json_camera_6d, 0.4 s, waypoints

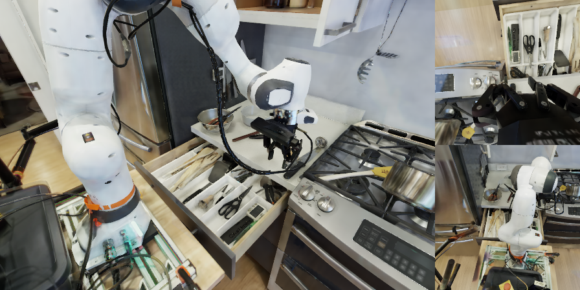R 215 60 764, 0 84 55, -62 -43 66, 55. Camera 632, -2 -81 -58
{"arm": {"position": [0.215, 0.060, 0.764], "rotation": [-0.785, 0.339, -0.518, -0.619, -0.430, 0.657], "gripper": 0.055}}

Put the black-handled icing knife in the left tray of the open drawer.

{"arm": {"position": [0.304, 0.062, 0.850], "rotation": [-0.735, 0.218, -0.642, -0.664, -0.427, 0.614], "gripper": 0.046}}
